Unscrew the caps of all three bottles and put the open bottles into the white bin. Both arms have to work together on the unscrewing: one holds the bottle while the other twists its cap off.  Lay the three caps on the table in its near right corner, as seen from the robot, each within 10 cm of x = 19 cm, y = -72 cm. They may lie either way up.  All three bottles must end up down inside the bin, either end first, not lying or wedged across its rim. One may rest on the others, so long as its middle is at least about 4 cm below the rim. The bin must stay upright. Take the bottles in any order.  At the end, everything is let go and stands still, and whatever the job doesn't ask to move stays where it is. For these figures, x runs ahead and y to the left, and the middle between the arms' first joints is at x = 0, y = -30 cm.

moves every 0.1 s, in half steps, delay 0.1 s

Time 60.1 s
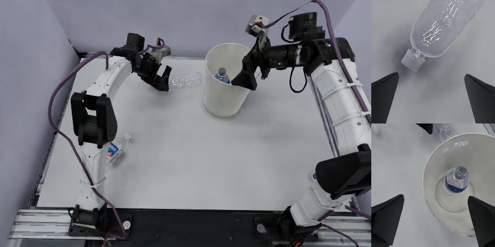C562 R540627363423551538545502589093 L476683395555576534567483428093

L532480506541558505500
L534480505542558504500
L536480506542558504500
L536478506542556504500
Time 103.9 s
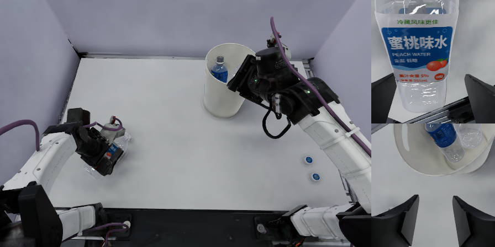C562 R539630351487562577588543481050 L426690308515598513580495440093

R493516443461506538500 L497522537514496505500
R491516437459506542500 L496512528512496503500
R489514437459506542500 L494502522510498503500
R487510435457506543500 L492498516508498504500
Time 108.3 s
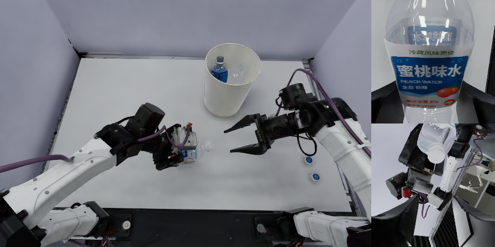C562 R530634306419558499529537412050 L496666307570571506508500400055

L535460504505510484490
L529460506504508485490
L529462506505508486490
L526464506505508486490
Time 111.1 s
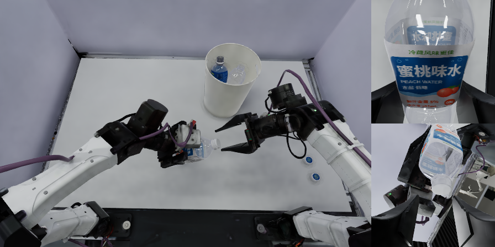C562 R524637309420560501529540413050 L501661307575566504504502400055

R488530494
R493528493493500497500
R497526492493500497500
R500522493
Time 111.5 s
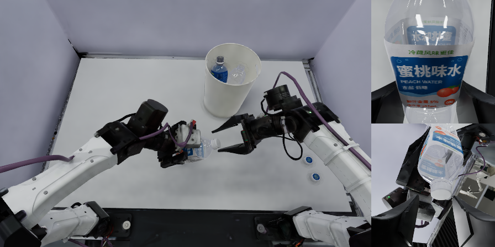C562 R522638308420560500529539413050 L501661307575566504504502400055

R500522493495500496500
R501522492495500496500
R500522490493500497500
R501520492
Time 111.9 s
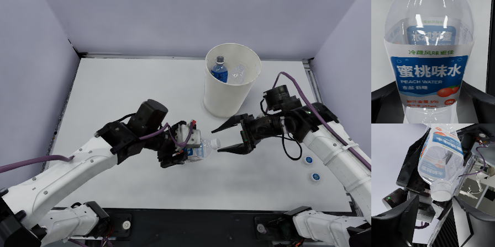C562 R522639308420560500529539413050 L501661307575566504504502400055

R501512494
hold
hold
hold
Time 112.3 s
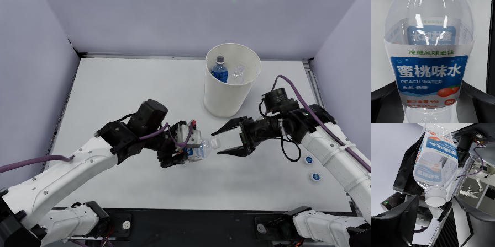C562 R522641308421561499530537412050 L501661307575566504504502400055

R499500498500500500460
R499500498500500500460
R499500498500500500463
R500498500500500500474
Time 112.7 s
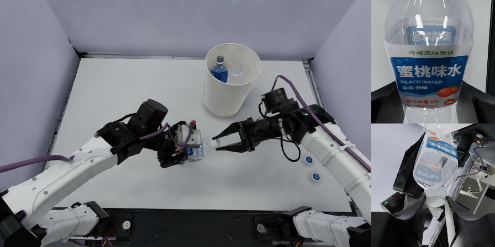C562 R522641308421561499530536412027 L501661307575566504504502400055

R500498500500500500474
R500498500500500500474
R500498500540472501490
R500498500577442501490
R498498501612416501490
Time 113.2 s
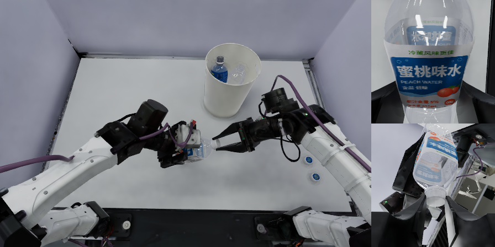C562 R522642307421561499533541415027 L501661307574567504504502400055

R500494503632402501490 L502498503
R500492500643394503490 L502496503
R502492499646392503490 L504496502
R503492500647390502490 L504496502
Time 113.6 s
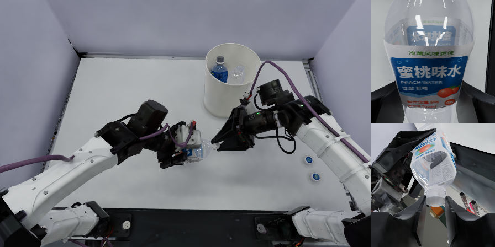C562 R521642308421561499558575468027 L500661307574567504505501400055

R503492500647390502490 L506496501
R504494499646388500490 L504496502
R504494499644388501490 L505496504
R504492499647388502490 L506494505504502495490
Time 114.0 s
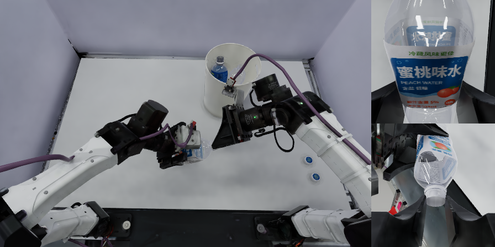C562 R521642308421561499553570548027 L500662307573568503504500400055

R504490499650388502490 L509490506504502492490
R510482500612416501490 L511486505504502492490
R518480501570446501490 L510488503504502492490
R530474500536470501490 L506492501
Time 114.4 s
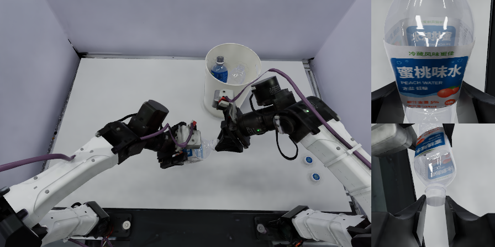C562 R522641308421561500519524595027 L500662307574567504504501400055

R544466500517482500490 L500496497
R538468495508488501490 L499498496
R530476493504492499490 L493504493
R512486489501492502490 L487510489495498506490
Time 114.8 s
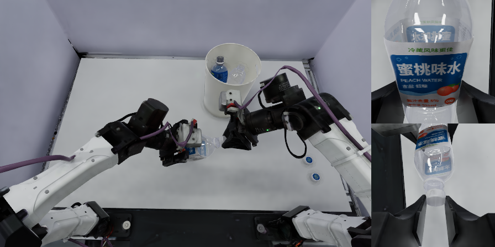C562 R527638308421562500511514598027 L503659308577563505503504400055

R504482492502494503490 L486514491494498509490
R500480497504494505490 L486514491494498509490
R499478498505494506490 L487514492494498509490
R498480501505496506490 L488514494496498508490
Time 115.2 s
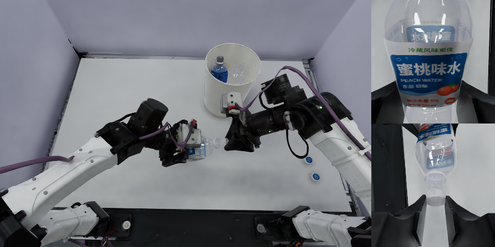C562 R528639307422563499510515598027 L502659308577563504502504400055

R498486501504498505490 L490510497496498505490
R498492501 L494506502
R499496498 L497504502
L498504504
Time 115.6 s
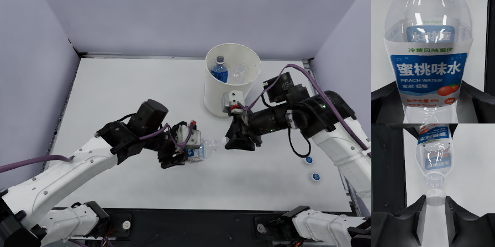C562 R528637307421561499508513599027 L501661307576565502502501400055

L499502506
L499502506
L501502504
L501502504
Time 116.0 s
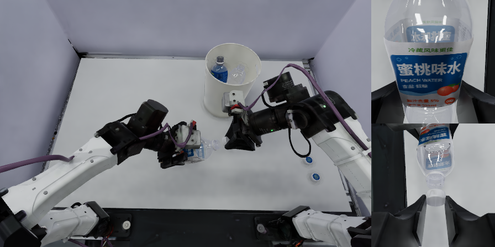C562 R527637307421561498508513599027 L501661307575566503503501400055

hold
R516512508498506497490
R530526518496514491490
R552544521492522486490
R568562515488526479490
R576574509484526475490
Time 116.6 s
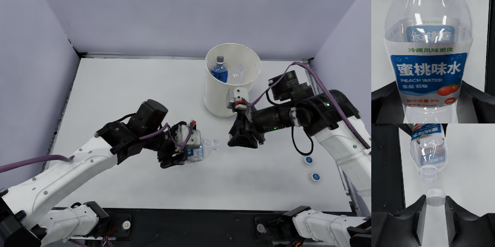C562 R531638310421562503514514598027 L501661307575566503503501400055

R581576503483528473490
R585576498482528471490
R586576492482526471490
R589576490482526471490
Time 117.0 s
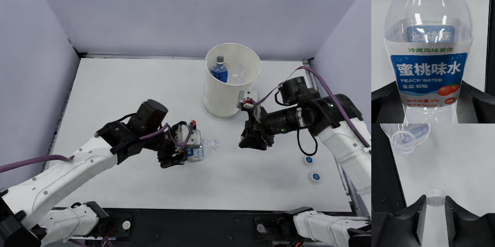C562 R542646312428569509530519593027 L501661307575566503503501400055

R591578489483526473490
R589578487483526473490
R591576486483528473490
R588574485482526471490
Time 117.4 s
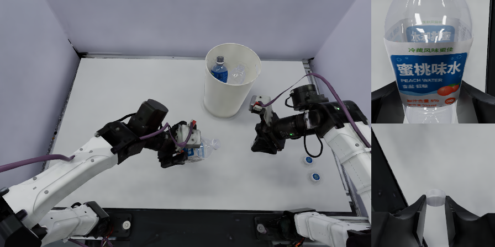C562 R554655312436575514545523586027 L501661307575566503503502400054

R590574484482526471490
R590576484482526471490
R593576482480526472490
R589574483480524472490
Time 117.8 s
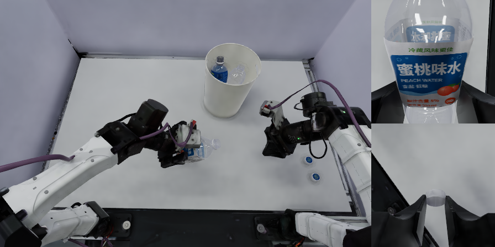C562 R566663311445582517559524577027 L501661307575566503503502400054

R590572484480524472490
R591574483479524471490
R586572482477524472490
R589570480477524472490
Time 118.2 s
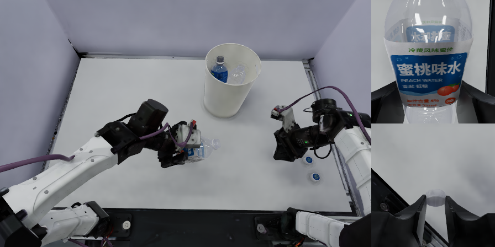C562 R578670310455588518572523565027 L501661307575566503503502400054

R592568477476526473490
R584562476477526475490
R584564473476526473490
R585566471476528473490
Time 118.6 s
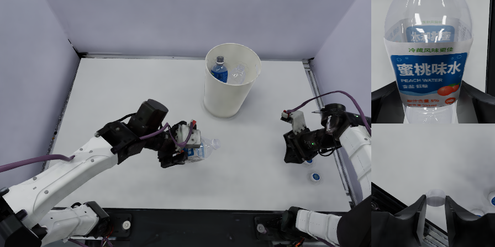C562 R590677310466592517582520553027 L501661307575566503503502400054

R579564470475528476490
R568578468478524479490
R553592471480520482490
R540594471482516486490
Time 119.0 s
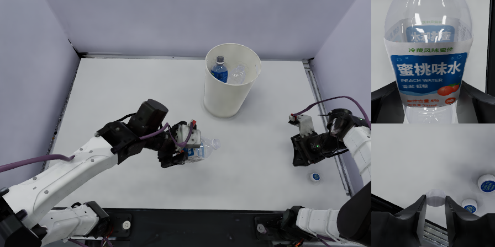C562 R600684308476596515589516542027 L501661307575566503503502400054

R531580478485512489490
R523562484490508490490
R515540487493506490490
R510530483490504493490
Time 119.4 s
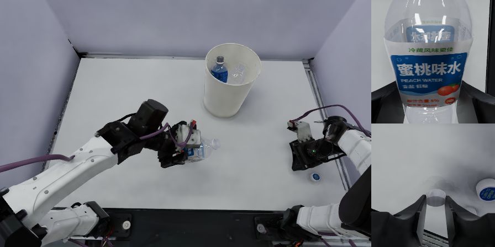C562 R603693307479597513591515538027 L501661307575566503503502400054

R506522478488504494518
R507522475486504495518
R506520474486504495517
R506520474486504495500
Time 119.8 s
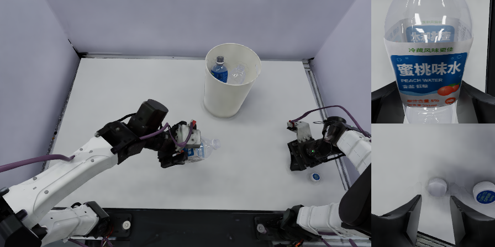C562 R604694308480597514592514537043 L501661307575566503503501400054

R502518476488504497500
R501512482490504497500
R500506490
R499478496
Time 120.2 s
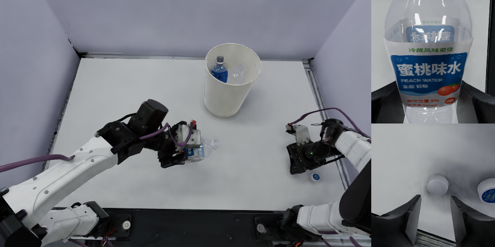C562 R604697305482598509593514535044 L501661307575566503503501400054

R499452498
R461428501511506509512
R426404507523512518512
R401408507530516525509
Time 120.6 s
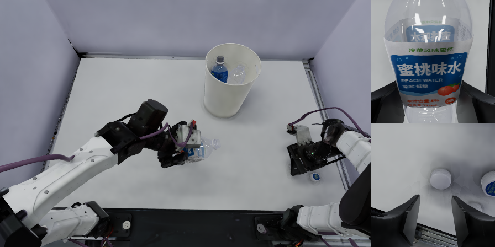C562 R603693303482598509594514532051 L501661307575566503503501400054

R385424502531516532500
R383450491523516538500
R383464481517516540500
R385462485518514541500
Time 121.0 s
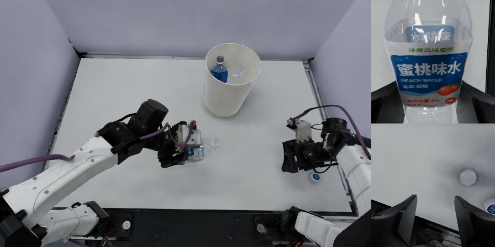C562 R590683304475593526594517528055 L501661307575566503503501400054

R387458488522514541500
R390452491524514540500
R392448494524514540500
R394444498524514540500
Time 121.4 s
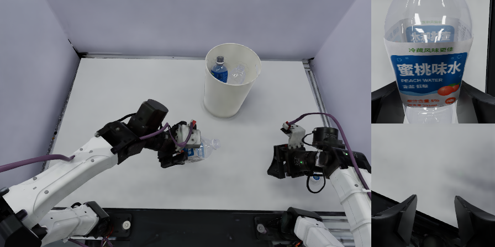C562 R575679300465586536593528524055 L501661307575566503503501400054

R422456505519510533500
R412440505521512536500
R399422504526514543500
R380400505532514548500
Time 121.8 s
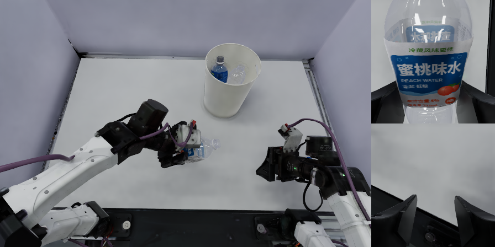C562 R563673298456577546590538522055 L501661307575566503503501400054

R380388508535518551500
R393386523532526554500
R402392532527528557500
R411390537528530559500
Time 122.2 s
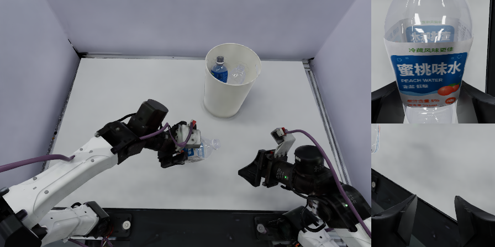C562 R545660295441559555580553528055 L501661307575566503503501400054

R416382541530530562500
R414380552530528562500
R411382562529526563500
R431408562524522550500
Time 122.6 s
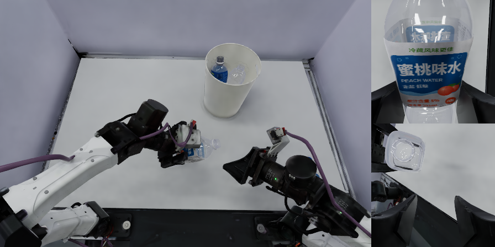C562 R533651296435542563570566527055 L501661307575566503503501400054

R451430555520516535500
R472440540519510526500
R478446531517506520500
R480452524516502518500
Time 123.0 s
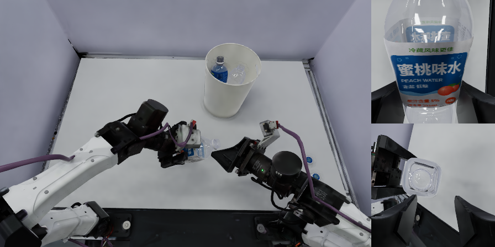C562 R524646304436531570563574524055 L501661307575566503503501400054

R481460521514502512500
R481464521514500512500
R486466518513500511500
R489462513513500511500
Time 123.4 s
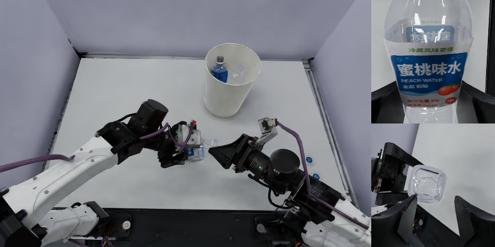C562 R522646306436529571561575525055 L501661307575566503503501400054

R493462507513500511500
R495460506513500511500
R495460506513500511500
R495462506513500511500
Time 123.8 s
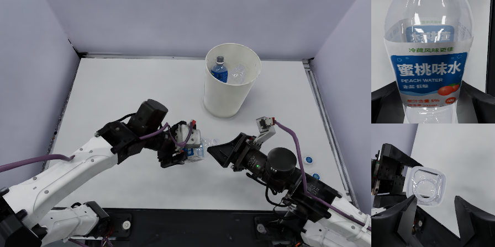C562 R522646307436529571561575525055 L501661307575566504504501400054

R495464506511500509500
R498472504509500509500
R498480501506500505500
R500488500
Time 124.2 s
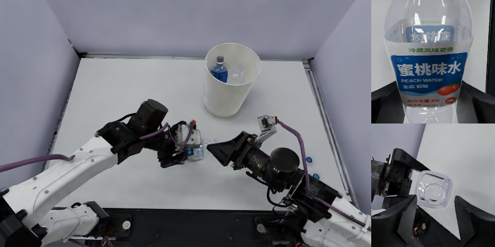C562 R521642308435524572558577528055 L501661307575566504504501400054

hold
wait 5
R494506512
R489510525
R488508524
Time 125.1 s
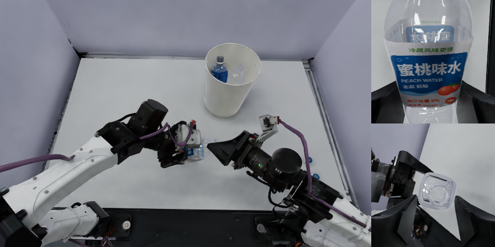C562 R521641308435522573557577528055 L501661307575566504504501400054

R489500515
R491492501503496500460
R493482497505496504460
R495488496504496502460
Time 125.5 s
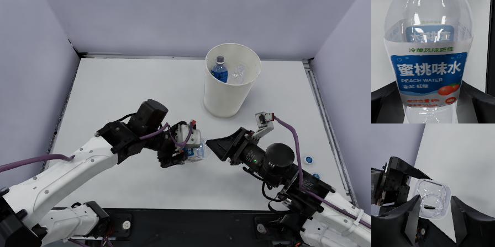C562 R520643311436523573558577527034 L501661307575566503504501400054

R498496497502496499478
R498496497502498499478
R499496498502498499478
R499496498
R499496498
R499496498
R499496498 L500498500502500499540
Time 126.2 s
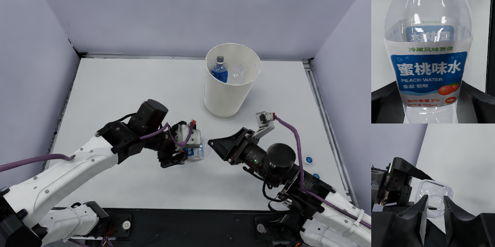C562 R520643311436523573558577527023 L501661307575566504504501400054

L500498500502500499540
L499498498502500499537
hold
hold
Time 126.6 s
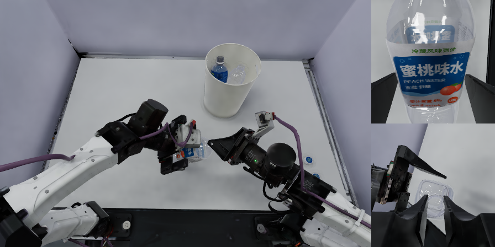C562 R520642311435523573559575529023 L501661307575566504504501400093

hold
hold
hold
hold
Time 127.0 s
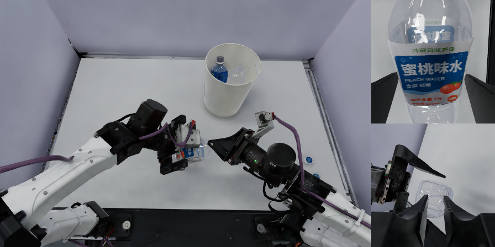C562 R520642311435523572559575529023 L501661307575566504504502400093

L483486500
L464470499
R503486510500500497490 L448448493504500499500
R504472519501498492490 L439428490508502497500
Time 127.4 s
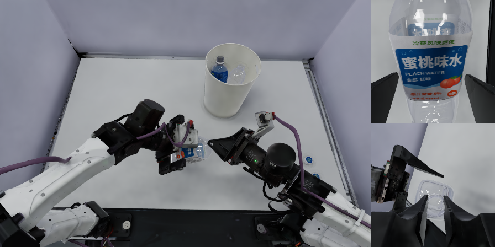C562 R520642311435523572559576529023 L498660307576565505505502400093

R506466525503496488490 L446418487511504495500
R520450538506488474490 L458398476522506486500
R537442545505478459490 L469388464530506480500
R547440545505474456490 L476402460529506482500
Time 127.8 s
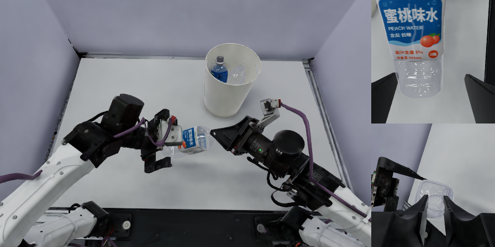C562 R521632316435523572560574531023 L491648306579561511506511401093

R555450542510474456490 L483418463521506485500
R546474523505470456490 L488444474513504491500
R522508499497468465490 L495470489506502498500
R518502501499470468490 L498482497
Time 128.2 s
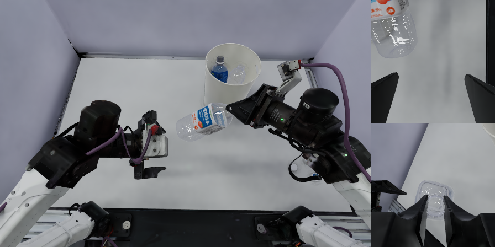C562 R530617326435528571569562539023 L488636301584551517506523403093

R522492506503472470490 L497484500
R531468522509474471490 L498484501
R523476518509480479490 L500484503
R521478515509482479490 L500484503
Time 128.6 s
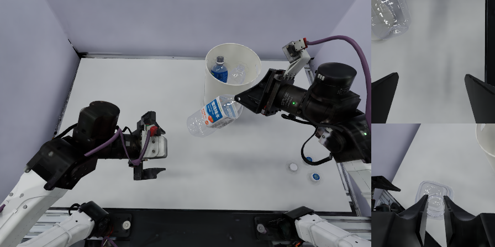C562 R535610330433532567571552547023 L488636301584551517506523403093

R522480514508482477490 L501486504
R530460528511486475490 L500496503
R524474522509488481490 L500504503
R521478519508492480490 L498506501
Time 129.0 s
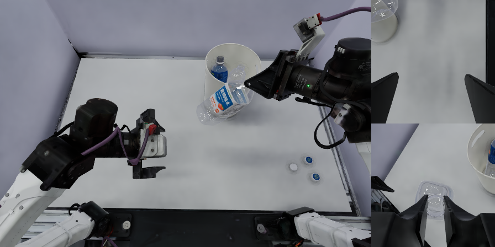C562 R539601335433533567573542553023 L488634301585551517505524403093

R523480518506494478490
R530460530510498476490
R526474526508500480490
R526486536506504478490
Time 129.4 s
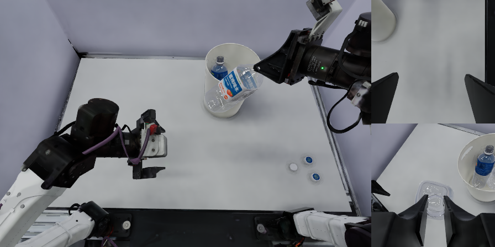C562 R543591338435532569576533556023 L488634301584551517505523403093

R527494547505510476490
R532482568510514473490
R533490583512516472490
R530506582510516473490
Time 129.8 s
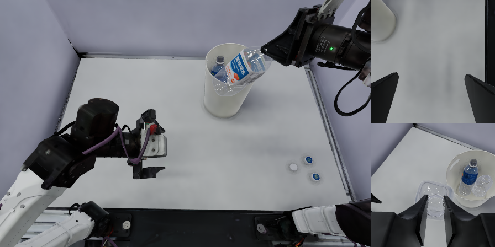C562 R545583345440531574580523556023 L488634301584551517505524403093

R527520574507514475490
R521522564505512476490
R519516553505510479490
R514514537505506484490
